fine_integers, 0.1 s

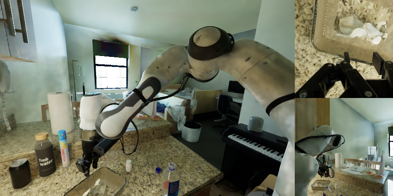R 498 446 119, 5 6 -100, -71 71 0, 45. Camera -10 465 540, 85 -49 -19, -49 -87 3
49772,44634,11879,-11766,28371,479,4464

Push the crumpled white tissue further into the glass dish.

49731,44663,11315,-11736,28368,528,4418
